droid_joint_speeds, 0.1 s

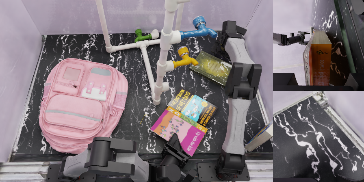R joints -8 146 128 -39 17 23, 581 -415 15, 48 -35 -80, -58 -81 1, 73. L joints -94 126 50 55 -57 73, 134 -115 42, 79 -57 -20, -16 13 -98, 30. Camera -175 17 953, 51 2 -86, 0 -100 -3

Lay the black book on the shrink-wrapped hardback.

[0.06, -0.31, -0.61, 0.23, 0.00, 0.06, 0.00, 0.00, 0.00, 0.00, 0.00, 0.00, 0.02, 1.00]
